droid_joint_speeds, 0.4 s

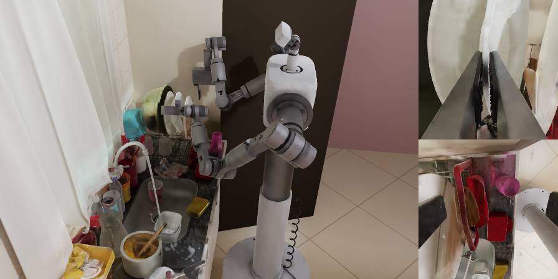R joints 151 -104 -55 -109 -70 140 19, 401 -430 342, -1 0 -100, -100 2 1, 94. L joints -125 -113 154 -74 -13 47 0, 560 -248 348, 39 -78 -48, -92 -35 -18, 4. Camera 116 1552 1426, 12 -82 -56, -99 -14 0

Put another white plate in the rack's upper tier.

[0.00, 0.00, 0.00, 0.00, 0.00, 0.00, 0.00, 0.00, -0.01, 0.00, -0.01, 0.03, -0.04, -0.01, 0.01, 1.00]
